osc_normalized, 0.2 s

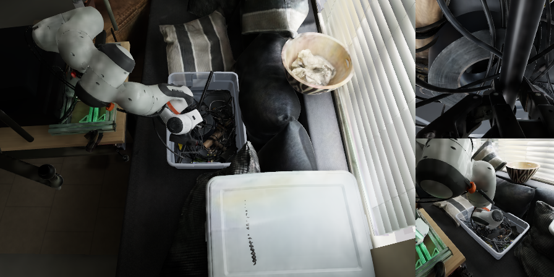R 430 -113 -220, 19 50 -85, -93 36 0, 25. Camera 472 -891 1128, 2 45 -89, 100 -6 -1

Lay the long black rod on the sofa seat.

[-0.014, -0.011, 0.267, -0.001, -0.004, -0.003, 1.00]
